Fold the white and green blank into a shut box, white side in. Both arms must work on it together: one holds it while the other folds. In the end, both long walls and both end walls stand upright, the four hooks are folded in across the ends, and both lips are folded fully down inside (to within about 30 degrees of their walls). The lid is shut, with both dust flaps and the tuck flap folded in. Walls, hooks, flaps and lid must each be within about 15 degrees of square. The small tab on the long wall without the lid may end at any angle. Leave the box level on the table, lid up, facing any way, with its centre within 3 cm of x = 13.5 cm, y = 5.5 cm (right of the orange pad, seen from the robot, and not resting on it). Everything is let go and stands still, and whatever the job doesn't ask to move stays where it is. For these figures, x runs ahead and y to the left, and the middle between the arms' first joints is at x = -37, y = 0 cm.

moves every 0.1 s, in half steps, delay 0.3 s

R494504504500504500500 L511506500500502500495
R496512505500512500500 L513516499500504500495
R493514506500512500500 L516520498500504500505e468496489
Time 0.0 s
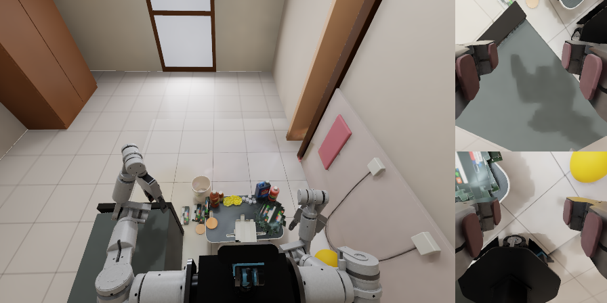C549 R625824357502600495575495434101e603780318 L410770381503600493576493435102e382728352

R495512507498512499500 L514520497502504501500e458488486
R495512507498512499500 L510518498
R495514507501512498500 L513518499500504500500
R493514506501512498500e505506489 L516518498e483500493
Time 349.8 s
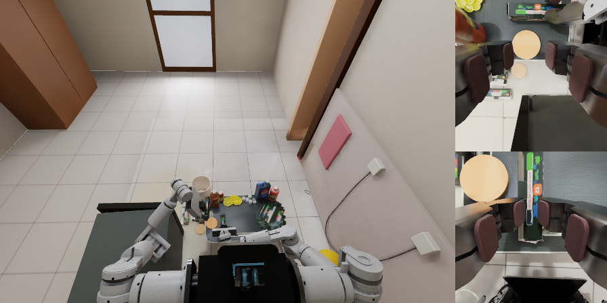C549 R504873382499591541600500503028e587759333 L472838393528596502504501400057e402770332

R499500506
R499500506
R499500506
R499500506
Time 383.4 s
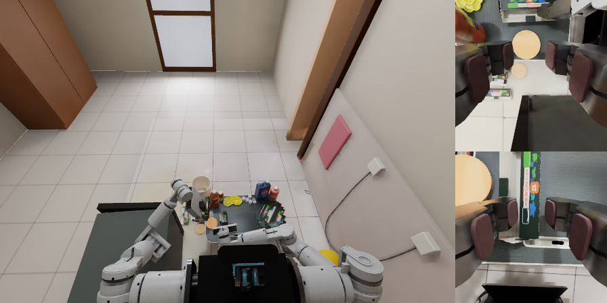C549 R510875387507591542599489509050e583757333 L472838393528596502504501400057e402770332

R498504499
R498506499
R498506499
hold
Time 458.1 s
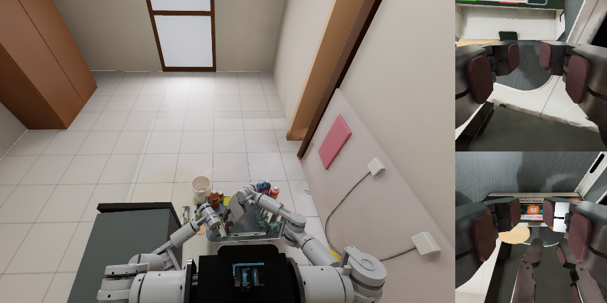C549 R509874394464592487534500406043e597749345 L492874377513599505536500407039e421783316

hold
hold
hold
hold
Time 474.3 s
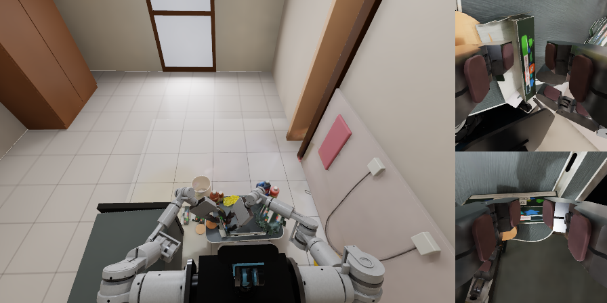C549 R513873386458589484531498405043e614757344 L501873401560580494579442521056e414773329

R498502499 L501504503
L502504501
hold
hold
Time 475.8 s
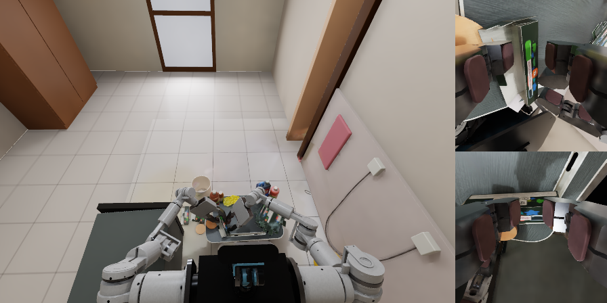C549 R513873386457589484531498405043e614757344 L501876402560580494579443522056e414772330

L502504501
L502504501
R498502499 L504504502
L504502502
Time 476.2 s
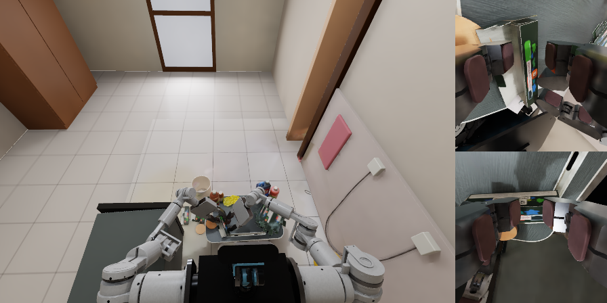C549 R513873386457589484531498405043e613757344 L502876402560580494579443522056e415772331

L502502501e490498502
L502504501e490496504
R500502500 L503504499
L502504501
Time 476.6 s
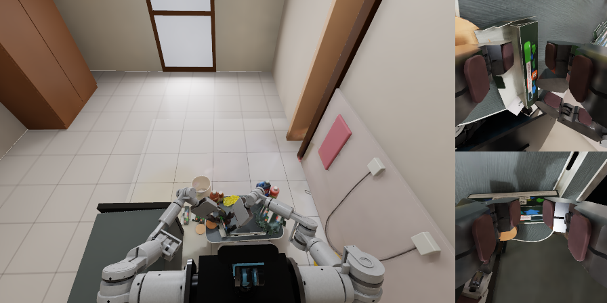C549 R513874386457589484531498405043e613758343 L504876402560579494579442521056e415771331

R498502499
hold
hold
hold
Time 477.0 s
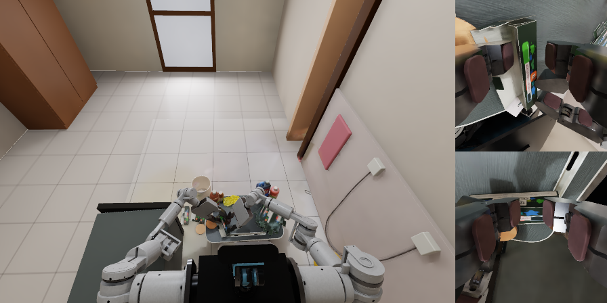C549 R513874386457589484531498405043e613758343 L503878402560580494579443522056e414771332

hold
hold
R500502500
hold
hold
R500502500
hold
hold
hold
hold
hold
hold
R500502500
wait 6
R499502502
hold
R500502500
hold
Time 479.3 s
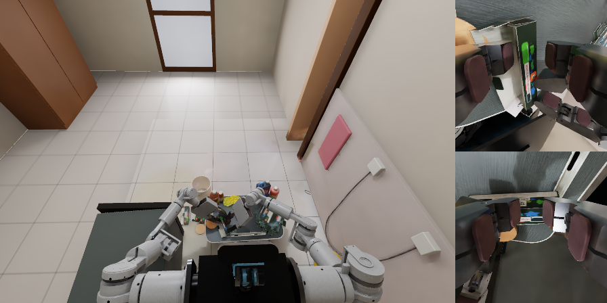C549 R512875386457589484531498405043e613758343 L503878402560580494579443522056e414771332

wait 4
L502498501
hold
L502498501
L502496501
L504496502
L502496501
L502496501
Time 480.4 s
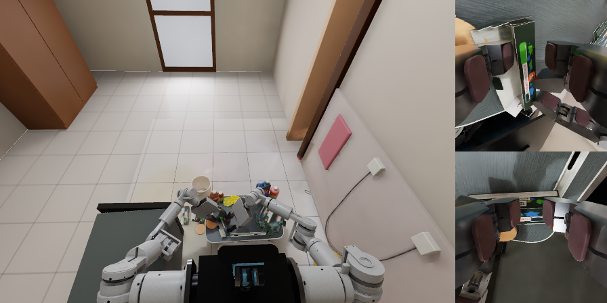C549 R512875386457589484531498405043e612758343 L503877402560580494579443522056e415771332

L502496501
hold
L500496500
L500496500
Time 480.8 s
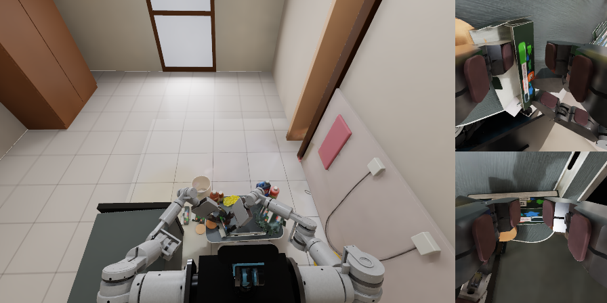C549 R512875386457589484531498405043e612758343 L503877402560580494579443522057e415771332

L502496501
L502496501e490496504
L502496501e488496503
L497498501
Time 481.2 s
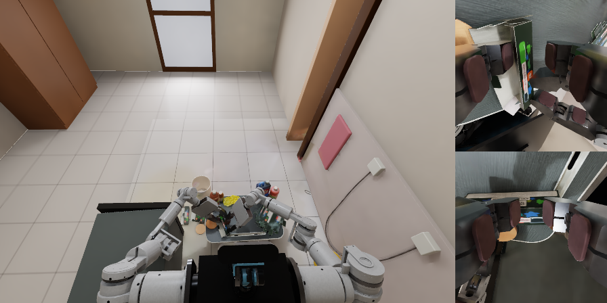C549 R512875386457589484531498405043e612758343 L504876402560580494579443522057e414771332

hold
hold
hold
hold
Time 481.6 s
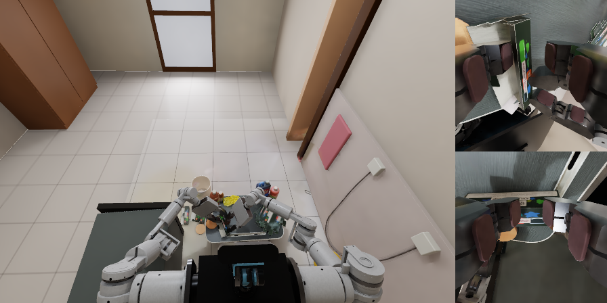C549 R512875386457589484531498405042e612758343 L504875402560580494579443522056e413770332

L500498500
L500496500
hold
L500498500
L498498499
L500496500
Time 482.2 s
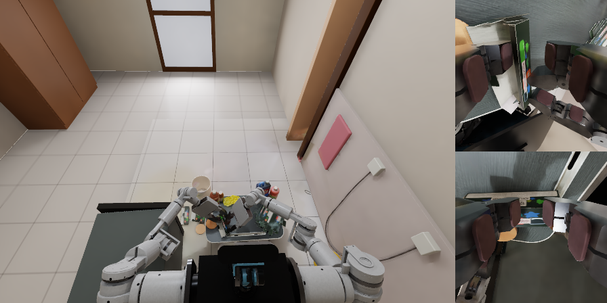C549 R512875386457589484531498405042e612758343 L504875402560580494579443522056e413770332

L500496500
L500496500
hold
L500496500
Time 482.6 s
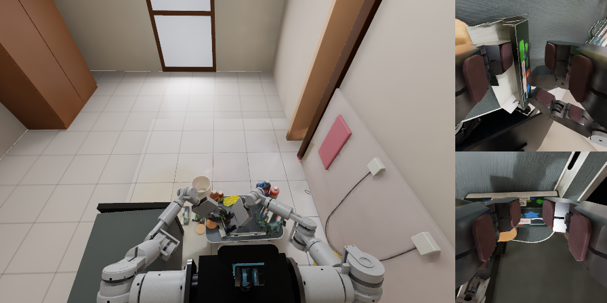C549 R512875386457589484531498405042e612758343 L504874402560580494579443522057e413770332

hold
hold
hold
hold
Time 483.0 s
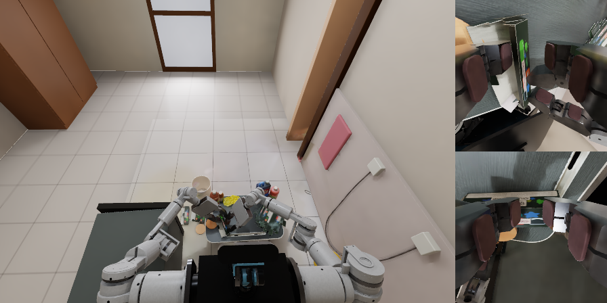C549 R512875386457589484531498405043e612758343 L504874402560580494579443522057e413771332

hold
L499500497
hold
L498498499
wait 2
L498500499
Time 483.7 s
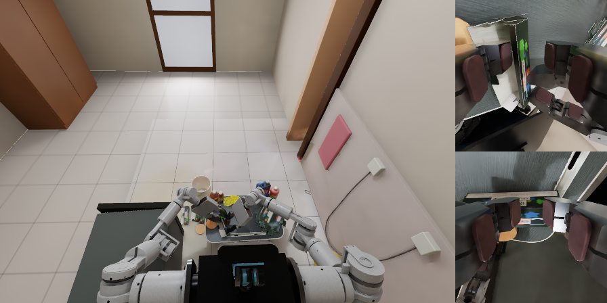C549 R512875386457589484531498405043e612758343 L504874402560580494579443522057e412771332

L498500499
L496500498
hold
hold
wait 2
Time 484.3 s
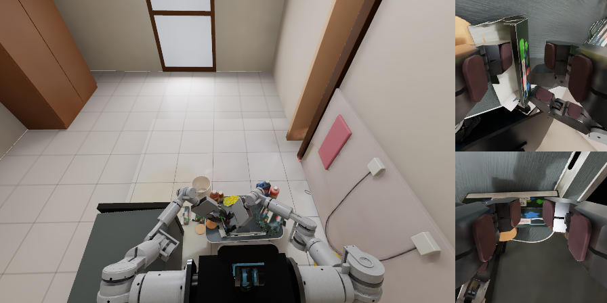C549 R512875386457589484531498405043e612758343 L503873402560580494579443522057e412771332

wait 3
L500504500
hold
L500502500
L500504500
R502500501500500504500
R502500501498500510500 L502502501
R501502498495500511500
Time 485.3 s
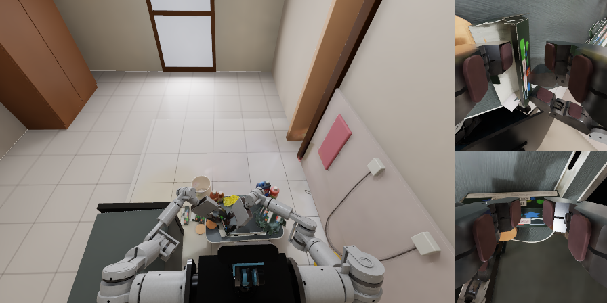C549 R512875386457589484531498405043e613758343 L503874402560580494579443522056e412771332

R502500501495500511500 L504500502
R502500501495500511500 L504502502
R502502501495502511500
R500500500496502509500
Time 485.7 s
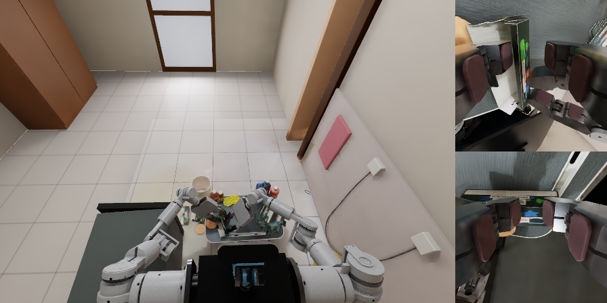C549 R511875385450585482533499406043e614759342 L503874402560580494579443522056e412771332

R502500501496500509500
R502502501498500506500
hold
hold
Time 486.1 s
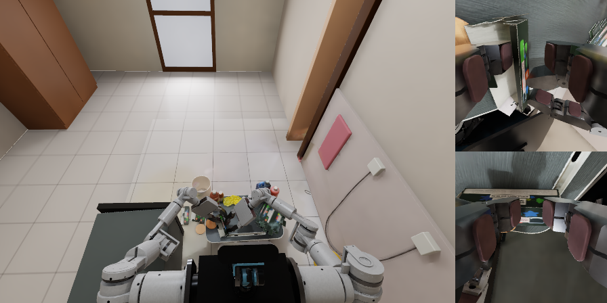C549 R511875385444580480533499406042e614760342 L504875402560580494579443522056e413771332

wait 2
R498498499500502500500
R498496499500504500500
R498496499
R497496501497504501500
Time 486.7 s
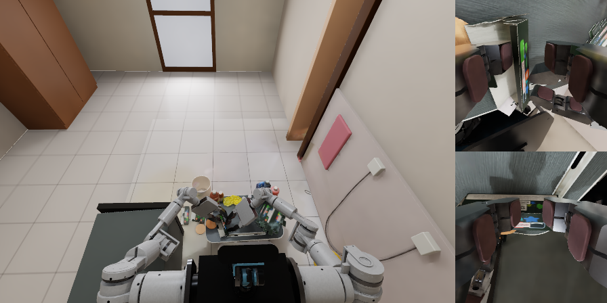C549 R512875386444580480532498405042e614760342 L504874402560580494579443522056e413771332

R497496501
R497496501500504500500
R496496500
R496498500500504500500
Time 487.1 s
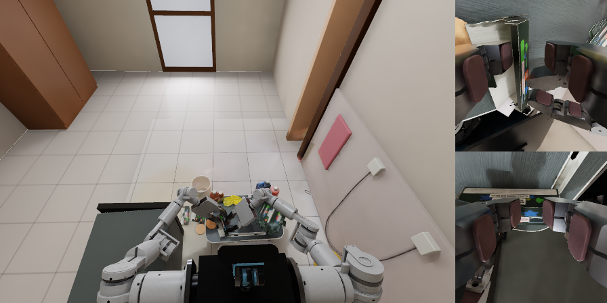C549 R511874385443580480530498405042e616761341 L504874402560580494579443522056e413771332

R497496501
R498496499500504500500
R496496500
R496498498
